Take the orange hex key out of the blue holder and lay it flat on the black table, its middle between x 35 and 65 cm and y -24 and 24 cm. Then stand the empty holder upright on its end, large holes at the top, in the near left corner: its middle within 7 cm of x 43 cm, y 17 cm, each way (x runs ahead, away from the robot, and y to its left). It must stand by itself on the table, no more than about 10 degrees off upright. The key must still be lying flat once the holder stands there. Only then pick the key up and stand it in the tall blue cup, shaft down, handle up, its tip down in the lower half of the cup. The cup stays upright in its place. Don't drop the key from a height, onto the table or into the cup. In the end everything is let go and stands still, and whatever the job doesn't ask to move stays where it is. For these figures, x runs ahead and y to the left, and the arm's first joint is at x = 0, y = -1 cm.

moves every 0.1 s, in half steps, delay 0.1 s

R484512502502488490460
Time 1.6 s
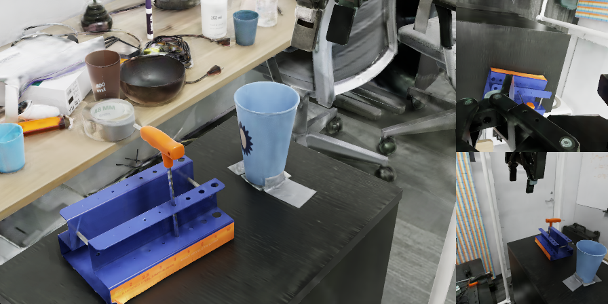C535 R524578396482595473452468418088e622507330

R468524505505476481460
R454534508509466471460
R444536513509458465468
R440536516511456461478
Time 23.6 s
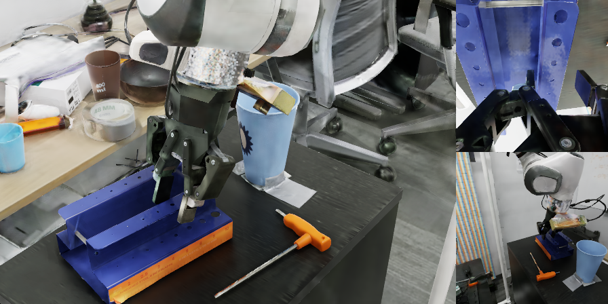C535 R486639410476594477564498423048e571507359

R486514503
R488510504
R488510504
R488510504
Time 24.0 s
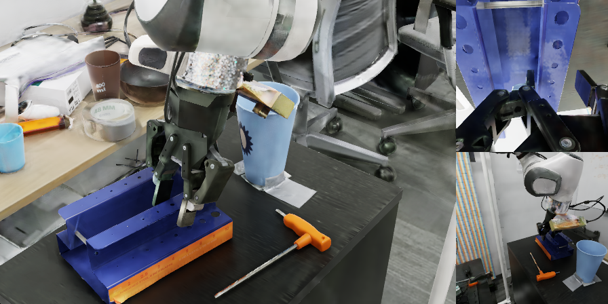C535 R485639409476594477564498423048e570507359

R490510503
R495510502
R499506504
R500502504
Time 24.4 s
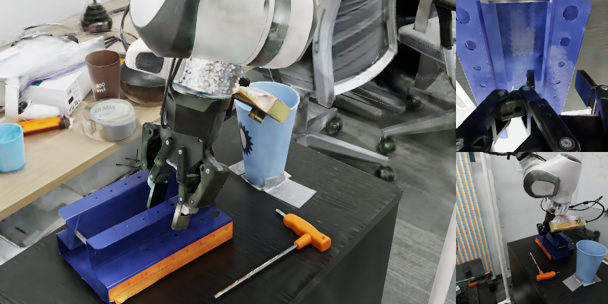C535 R484641409475594479564500423048e569508359

R500498504
R501496503
R500496500
R498496499
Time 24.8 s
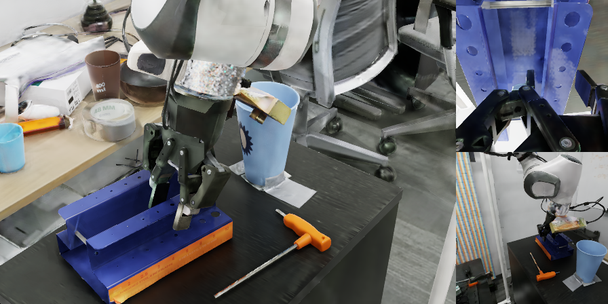C535 R484641410475594479564500423048e569508360

R498496499
R499496497
hold
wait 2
R501498498498500499460
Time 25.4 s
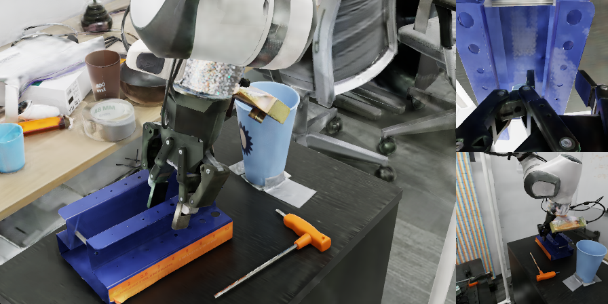C535 R484641410475594479564500423048e569508360

R501498498498500499460
R501498498498500499460
R501498498498500499464
R501498498498500499474
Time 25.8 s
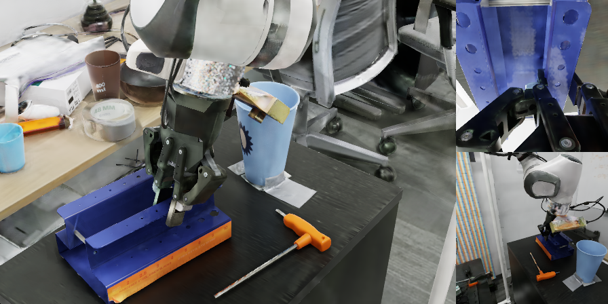C535 R484641410475594479564500423027e569508360

R501498498498500499474
R501498498498500499474
hold
hold
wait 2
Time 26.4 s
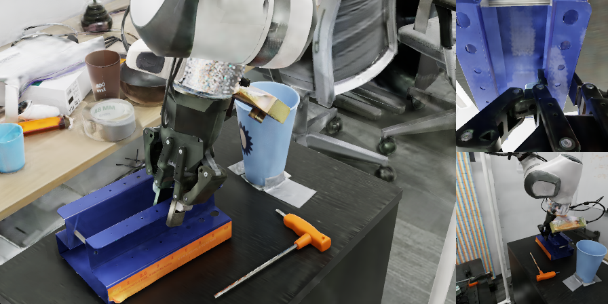C535 R484641410475594478564500423027e569508360

R500452500
R500404500
R501406503
R500418506
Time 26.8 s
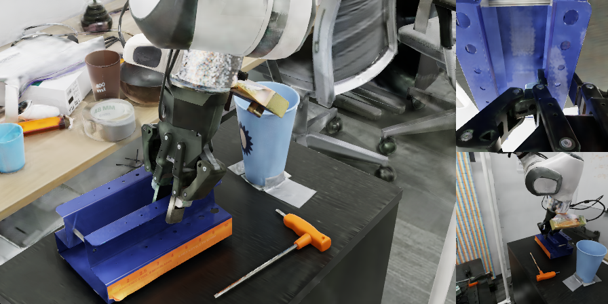C535 R484637409476594477565497424027e571507359

R504448506
R509474505
R509490505
R509492505
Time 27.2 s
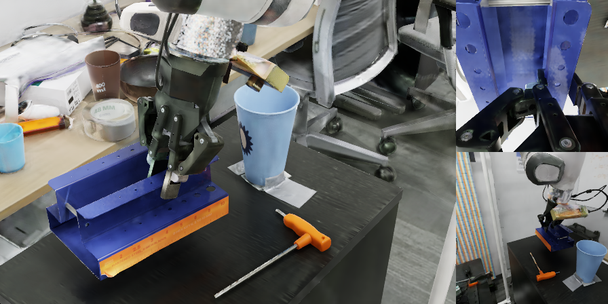C535 R483630409474594476564498423027e575505358

R507492505
R504492501
R503492499
R501494498
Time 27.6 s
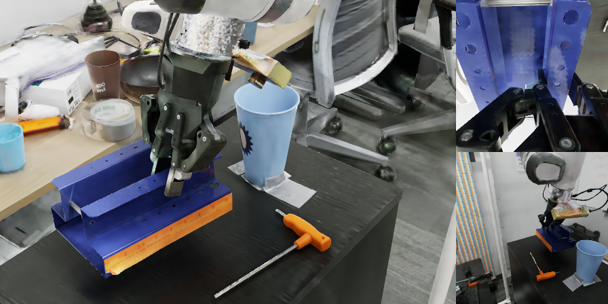C535 R484629410475594477564498423027e576505358

hold
hold
R496502500
R497504501
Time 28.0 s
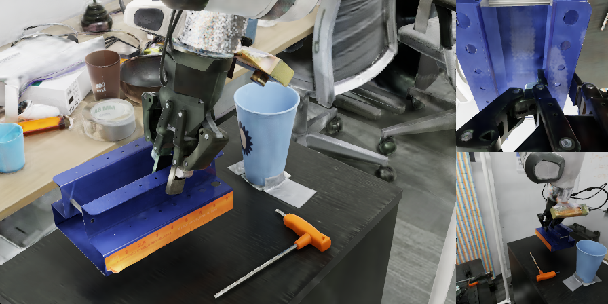C535 R484628410475594477564499423027e577505358

R497504503
R497504503
R498502506
R497502503
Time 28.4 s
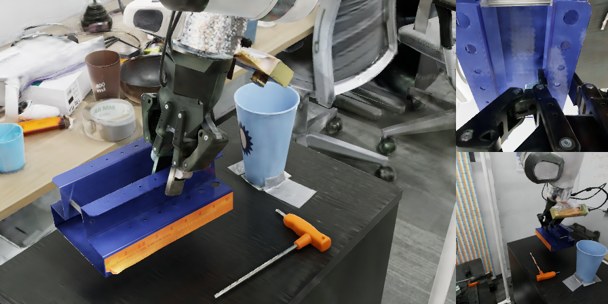C535 R484629410475594478564499423027e577505357

R497502503
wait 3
R500490494511500487490
R501476487521502474490
R498468471529502464490
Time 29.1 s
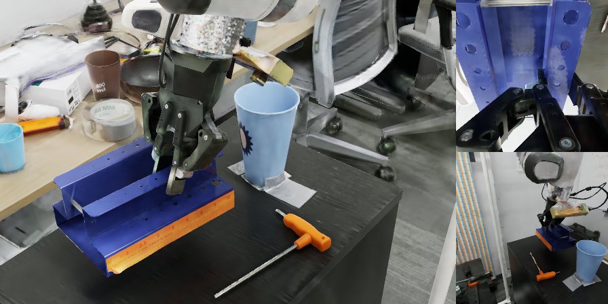C535 R485629410481596482564499423027e577505357

R491462456531502463490
R495464447530502460490
R502472445529504458490
R509478450531504454490
